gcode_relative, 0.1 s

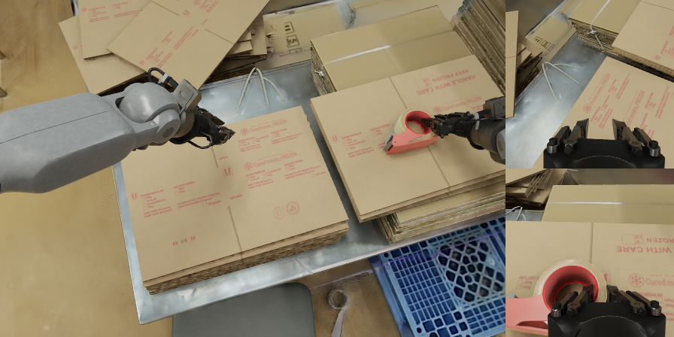R 639 -546 223, 62 19 -76, 30 -95 0, 20. L 579 -4 334, 37 -42 -83, -74 -67 0, 37. Camera 159 -41 1096, 38 -2 -92, -6 -100 0

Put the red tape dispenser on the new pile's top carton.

T1 G91 G1 X0.2 Y-0.6 Z-0.3 A0.0 B0.0 C0.0 S0.0
T2 G91 G1 X0.0 Y-0.2 Z0.3 A0.0 B0.0 C0.0 S37.9
